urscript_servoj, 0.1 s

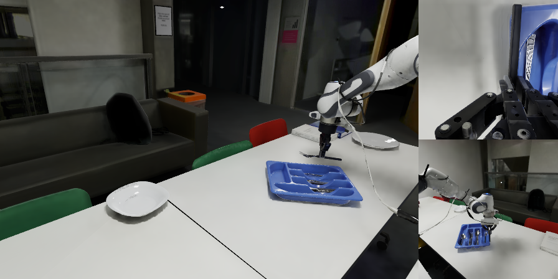R joints -21 39 -1 -94 2 134 -63, 641 -259 97, 1 0 -100, -65 76 -1, 11. Camera 81 898 615, 72 -59 -37, -63 -78 3
servoj([-0.3635, 0.6841, -0.0204, -1.6362, 0.0350, 2.3349, -1.1028])
rq_move(224)

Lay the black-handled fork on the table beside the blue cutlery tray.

servoj([-0.4093, 0.7688, -0.0202, -1.4671, 0.0294, 2.2396, -1.1688])
rq_move(255)
